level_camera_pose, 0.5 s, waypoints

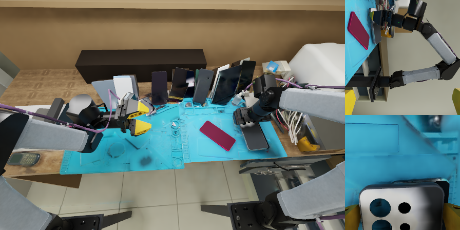R 358 534 321, 18 95 26, 98 -20 6, 77. L -72 410 240, 100 0 6, 0 -100 2, 92. Camera 565, 3 85 53, 100 -4 0
R589634330518595526598480506077 L482602310600500506500400502092

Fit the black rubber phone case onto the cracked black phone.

R589635331518595525598480506072 L482602310600500506500400502093
